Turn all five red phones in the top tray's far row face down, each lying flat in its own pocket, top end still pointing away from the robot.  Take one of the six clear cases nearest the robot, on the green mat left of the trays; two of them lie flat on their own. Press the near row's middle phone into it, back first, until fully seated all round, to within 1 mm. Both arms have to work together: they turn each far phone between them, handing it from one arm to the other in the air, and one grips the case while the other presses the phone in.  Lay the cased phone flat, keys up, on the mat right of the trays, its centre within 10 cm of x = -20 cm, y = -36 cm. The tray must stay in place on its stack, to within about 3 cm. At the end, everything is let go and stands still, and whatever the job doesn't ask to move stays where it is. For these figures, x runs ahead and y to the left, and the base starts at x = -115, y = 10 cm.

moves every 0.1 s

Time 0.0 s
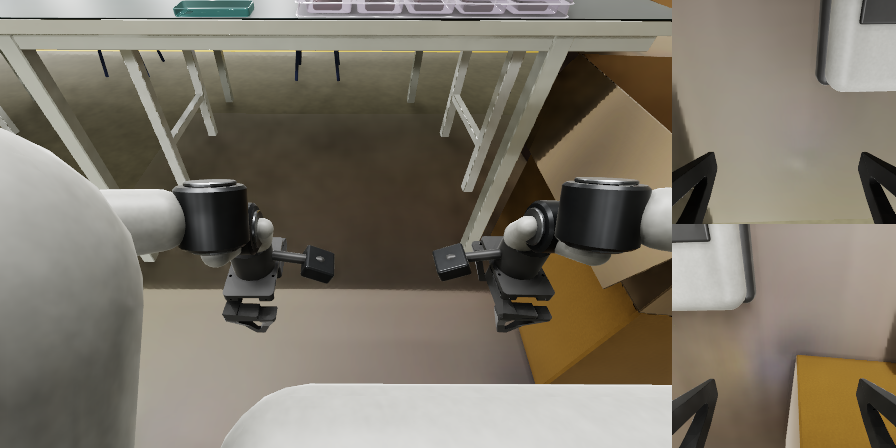C545 R561617315501600496503504600089e615528264 L471618315501600497499497400089e415529266

R501498501500497500478 L501497501500503500477 B500500502
R503495502500493500477 L501496502500507500477
R507488505500485500489 L502489506500515500489
R513484506500479500500 L501485507500521501500
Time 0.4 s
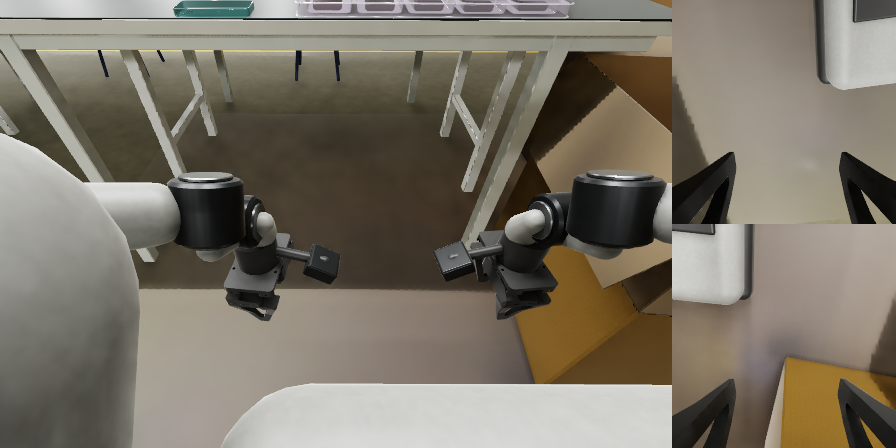C545 R561614317499600496486503599066e615525262 L474615317503600496483497401065e415527265

R517478509501472499500e498468478 L500478512501527501500e505473493
R520474512501468499500e497470479 L501475513501532501500e506472492
R522467517502464499500 L502468518503536501500
R523465518503461500500 L505466518503539500500
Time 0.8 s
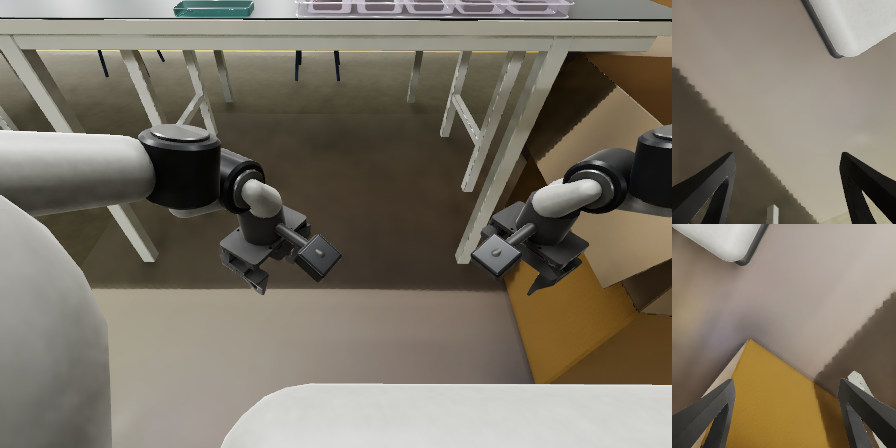C545 R567604322499600497439502579066e614516255 L477604321502600497438499422066e417518263

R524468515502460499500 L502468517502539501500
R524469514501460499500 L501470516501539501500
R520471514501462499500 L504472515501537501500
R517473514501465500500 L507474514501535501500
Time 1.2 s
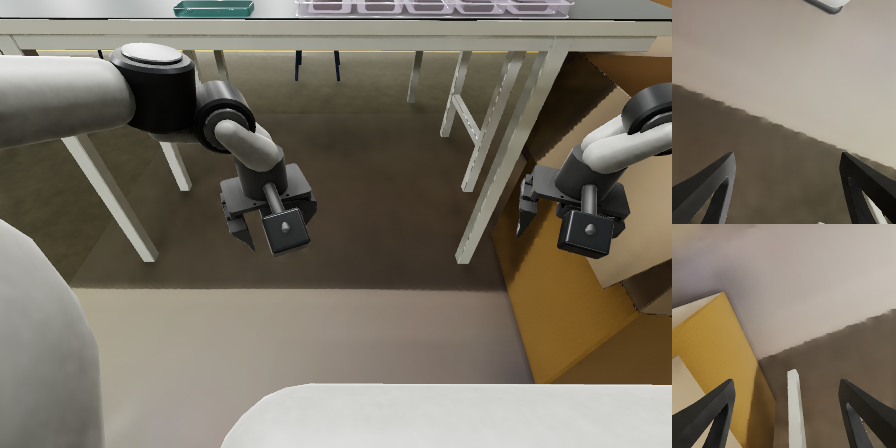C545 R575591328499600499406500534066e614513256 L478591328501600499406500466066e418516266

R512479510500470500500 L507479511501530500500
R512482509501475499500 L506482509501525500500
R507490505500483499500 L504489505500517500500
R504494504500489500500 L504492504500511500500
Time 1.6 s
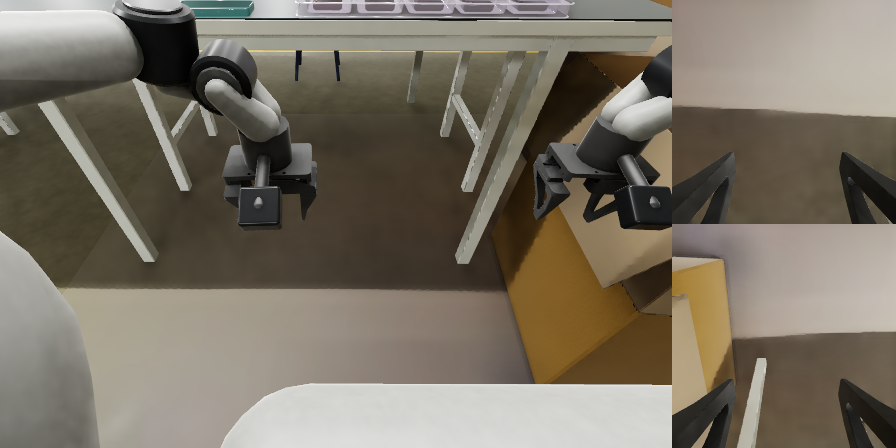C545 R579584331499600500400499504066e613515261 L479585331501600500400501497066e420517271

R502498501500494500500 L502497501499505500500
L502499501e504496502
Le503496501
hold
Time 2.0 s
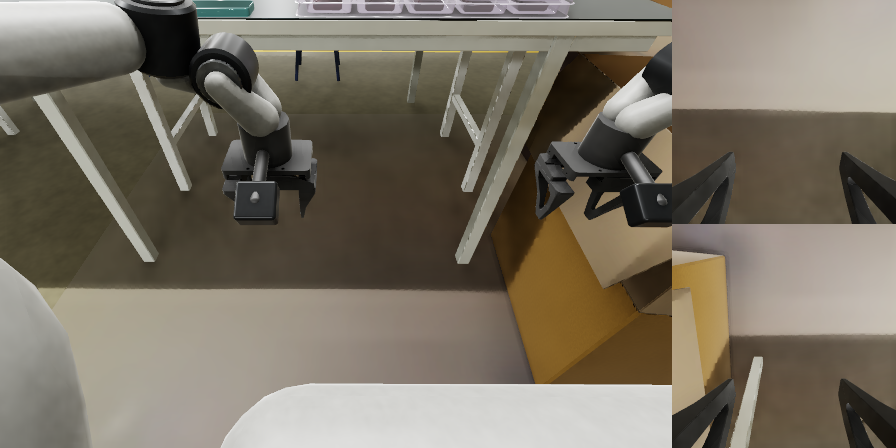C545 R579584331500600500400500501066e613515262 L479584332500600500400500499066e421516272

L503500500
L502500500
hold
hold
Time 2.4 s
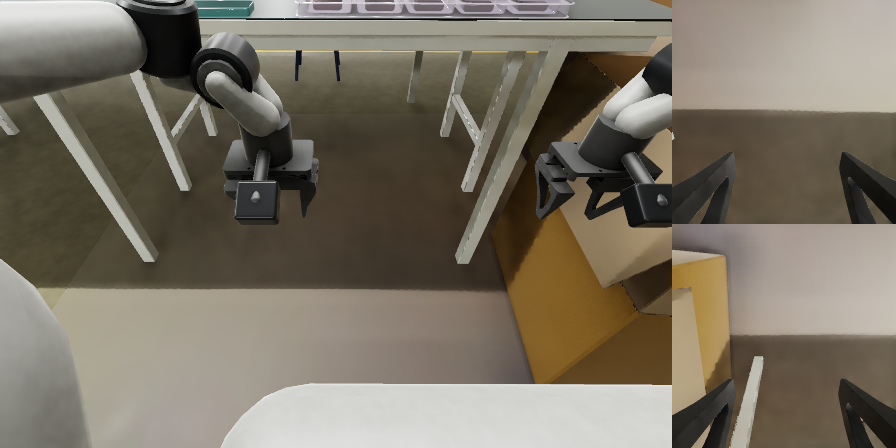C545 R580584331500600500400500500066e613515262 L480584332500600500400500500066e421516272

R499493500e500493500 L501493500e500493500
R499486500e500486500 L501486499e500486500
R499480501e501481500 L500481501e499481500
R498480501e503479501 L500481501e497480502
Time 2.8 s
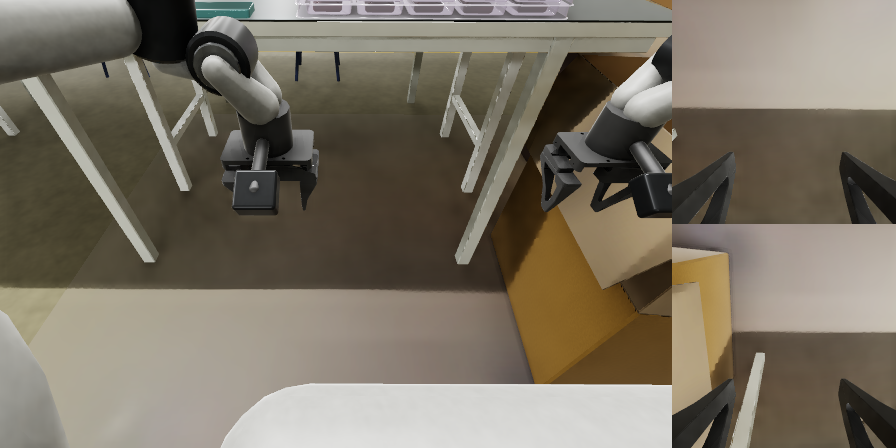C545 R580580331500600501400500500066e612512261 L480579332500600500400500500066e422513271

R498481499e504477502 L500480500e497477503
R498477500e503475501 L499480500e497477502
R499477501e504476501 L500481500e496478503
R499479499e505475501 L500480499e496477503
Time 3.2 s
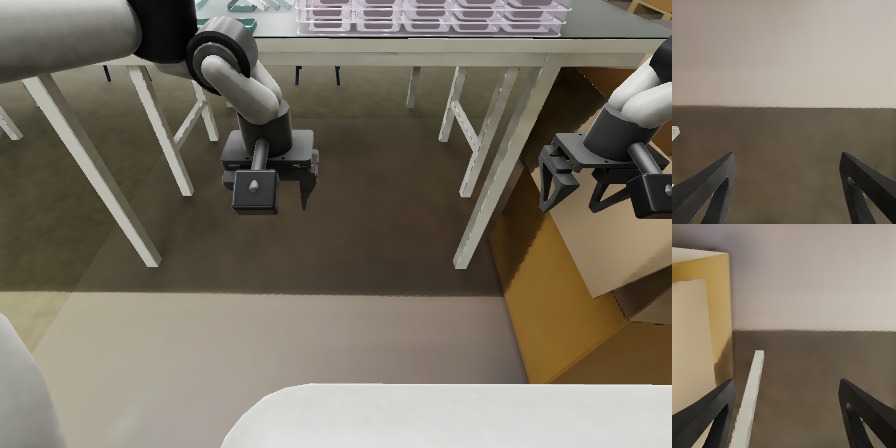C546 R584578334500600500400500500066e616509264 L484577335500600500400500501066e426510275

R499479499e504475501 L500479499e497476502
R500477499e503475500 L499480499e497477501
R500478500e503476500 L499480501e497478502
R499480499e504476501 L499480500e497477502
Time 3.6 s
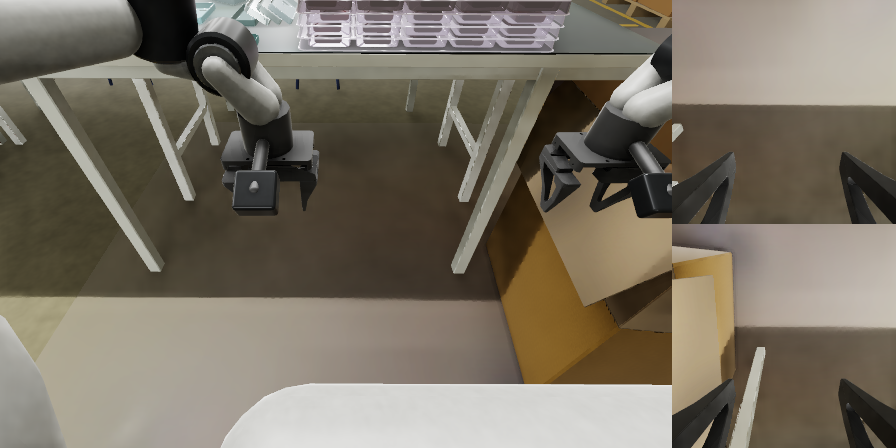C546 R581580335501600501400501501066e613512265 L481579336500600500400500500066e423512276

R499479500e505476501 L499479500e496477502
R499479499e505475502 L500480499e495476503
R499478499e505474501 L500480499e496476503
R500477499e504475500 L499480499e497477502
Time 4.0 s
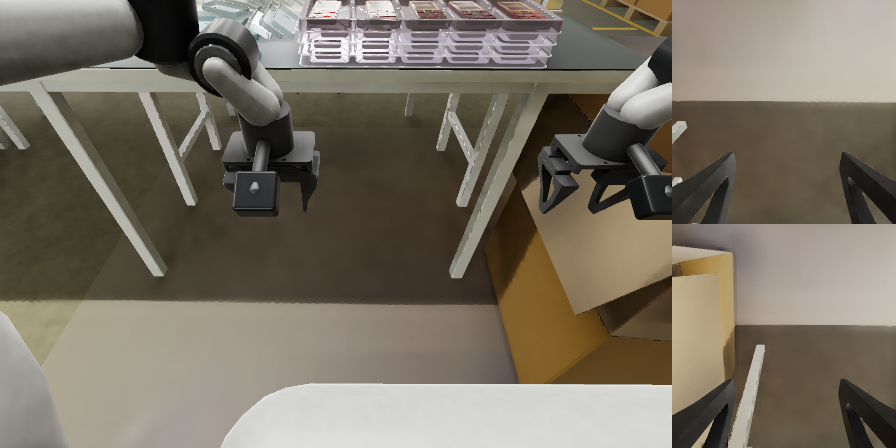C546 R579580335500600501400500500066e611512265 L479579336500600500400500501066e421512276

R499478501e504476501 L498480500e496478502
R499480499e505476502 L499479500e496477502
R499477499e504475501 L499479500e497477502
R500477501e504475501 L499481500e496478502
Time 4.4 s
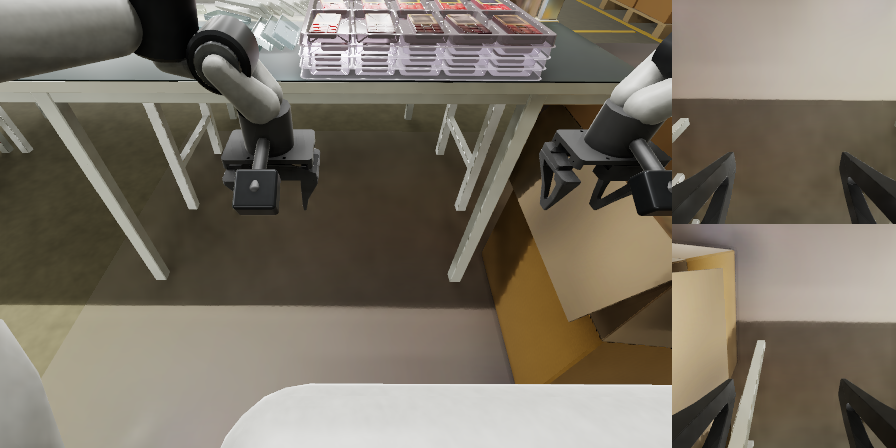C546 R581575337500600501400500500066e614507267 L482575337501600500400501500066e424508276

R500480499e505475502 L498480500e496476503
R500479499e504475501 L498479500e496476502
R499477499e503475500 L499480499e497477502
R499477501e504476501 L499480500e496478502
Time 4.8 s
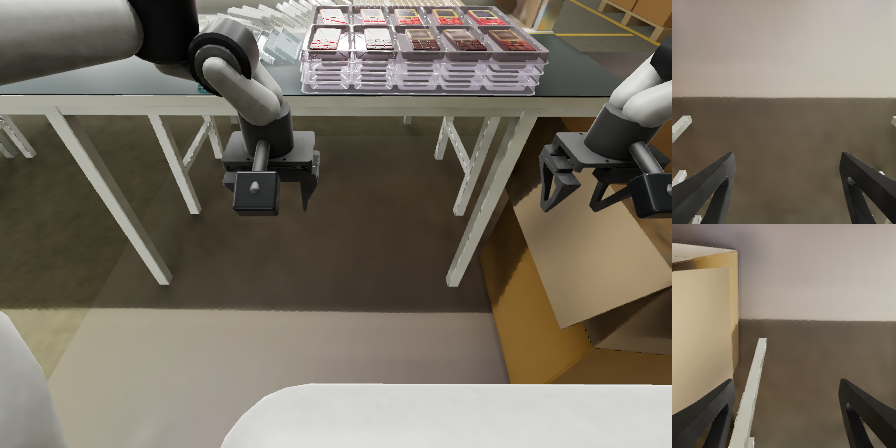C546 R581579338500600501400500500066e613511268 L481579339501600500400501501066e422512279

R499479499e504476501 L499479500e496477502
R500478499e503475501 L498479499e497477502
R500478501e504476501 L498481500e496478502
R500479500e505475502 L498480500e496476502
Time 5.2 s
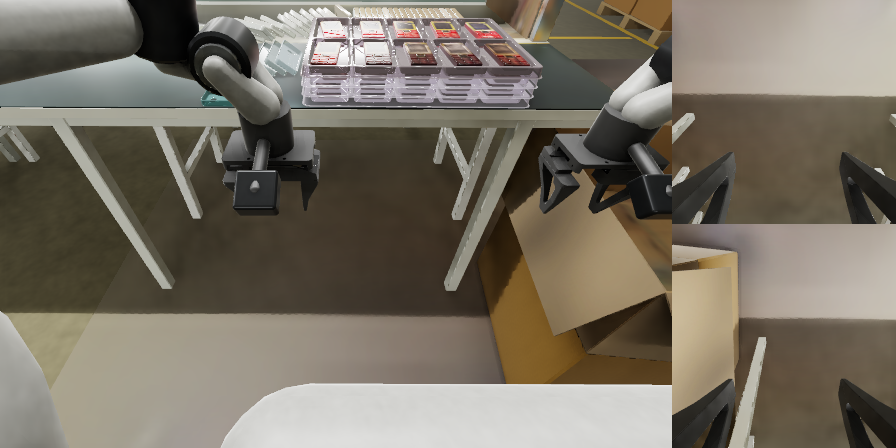C545 R579580335500600500400500501066e611511265 L480579336501600500400501502066e421512276

R499479499e504475501 L498479500e497476502
R499477500e503475500 L499479499e497477501
R500478501e503476500 L499480500e497478501
R500479499e504476501 L499480500e496477502
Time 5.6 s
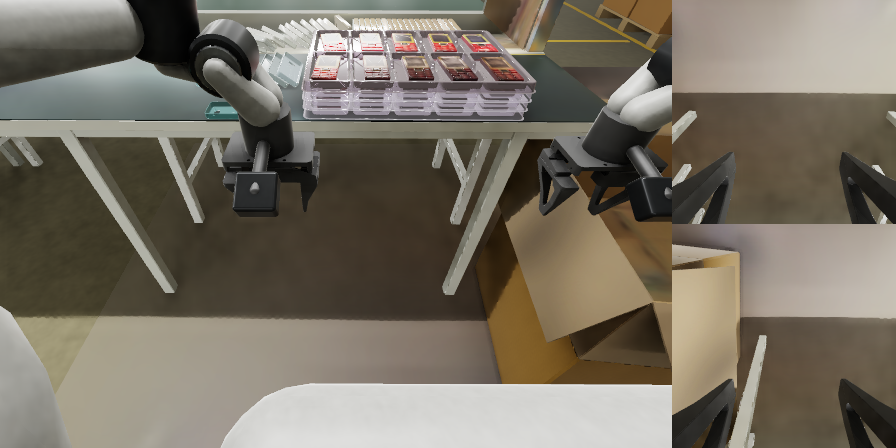C546 R578580337500600500400500498066e612511268 L479579336501600500400501500066e421512275

R499478500e503476501 L499479499e497477502
R499477501e504476501 L498480500e496478502
R499479499e504476501 L498479500e496476502
R500478499e503475501 L499479499e497476502
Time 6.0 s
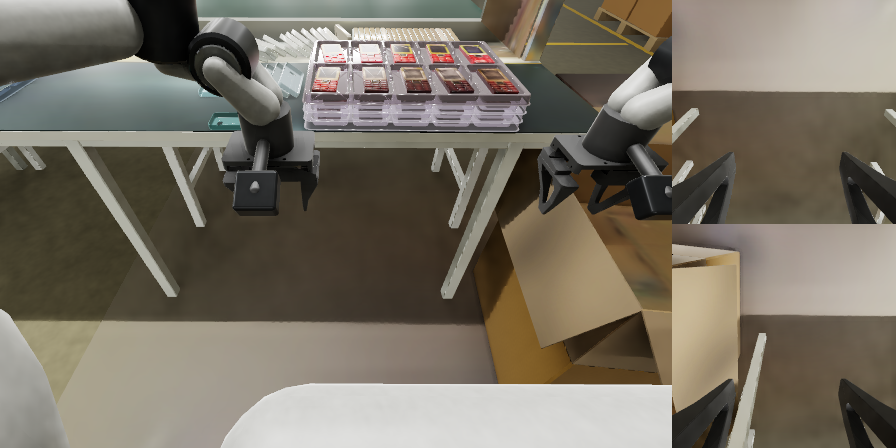C546 R580579336500600501400500501066e612511266 L481579338501600500400501502066e422512279

R500478501e504475501 L499481500e496478502
R500479499e505475502 L499479500e496477502
R499479499e504476501 L498479500e496476502
R500477500e503475501 L498480499e497477501
